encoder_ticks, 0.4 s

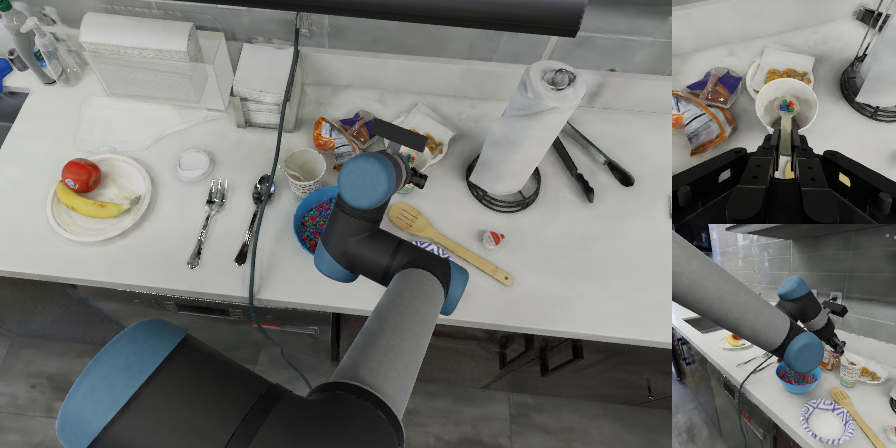R joints -208 -71 110 -170 -89 -1, 668 -200 175, 59 -29 -75, -44 -90 0, 9. Camera 142 -74 950, 46 0 -89, 0 -100 0
-321,1242,3294,116,1039,2032,9

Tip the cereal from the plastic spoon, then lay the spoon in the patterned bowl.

-321,1244,3284,138,1040,2477,0
